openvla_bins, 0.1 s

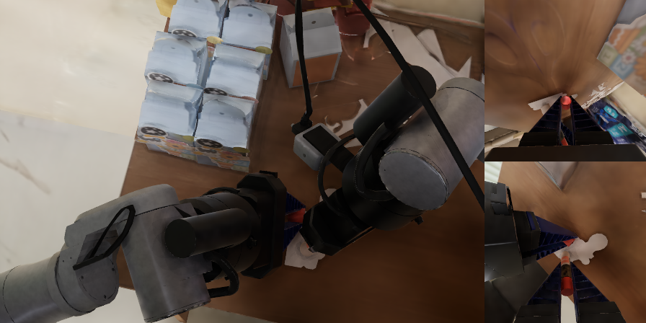R 95 98 919, -35 37 86, 77 -40 49, 18. L 70 67 951, 49 -7 87, 5 -99 -11, 18. Camera 949, 0 -28 -96

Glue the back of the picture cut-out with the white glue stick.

129 126 129 128 128 128 0 128 128 128 128 128 128 0
